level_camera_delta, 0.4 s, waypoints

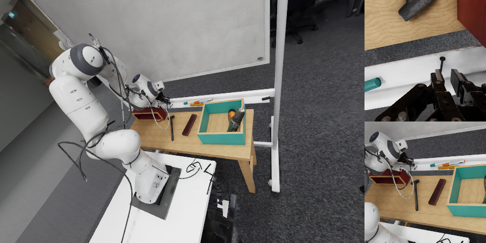R -418 657 857, 11 96 28, -86 -5 51, 19. Camera 700, -31 69 65, 91 41 0

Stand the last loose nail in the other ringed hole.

R504526508500500500495
